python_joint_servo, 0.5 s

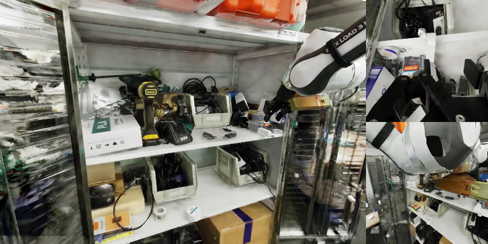R joints -10 -6 -8 -129 -9 160 4, 616 -197 407, 55 -19 -81, 27 96 -4, 50. Camera 158 451 541, 86 -46 -21, -47 -88 1
arm.servo_j([-0.167, -0.107, -0.140, -2.249, -0.149, 2.784, 0.062])
arm.gripper.move(0.050)

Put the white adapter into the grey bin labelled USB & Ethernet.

arm.servo_j([-0.168, -0.084, -0.146, -2.226, -0.127, 2.807, 0.061])
